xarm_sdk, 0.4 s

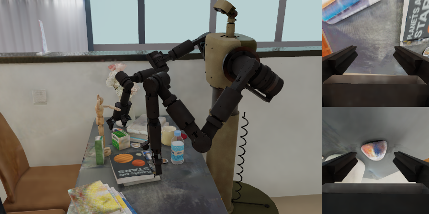R 573 -264 26, 23 -41 -88, 87 49 0, 76. L 394 422 142, -6 0 -100, 4 -100 -1, 78. Camera 492 1494 791, -10 -93 -34, -99 10 0
right.set_servo_cartesian([573.4, -264.4, 26.3, 179.9, 27.8, 119.4])
right.set_gripper_position(831)
left.set_servo_cartesian([394.4, 422.3, 142.4, -179.7, 3.5, 2.4])
left.set_gripper_position(850)

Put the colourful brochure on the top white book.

right.set_servo_cartesian([572.5, -265.5, 21.9, 179.9, 27.8, 119.9])
right.set_gripper_position(850)
left.set_servo_cartesian([394.4, 422.4, 142.4, -179.8, 3.4, 2.4])
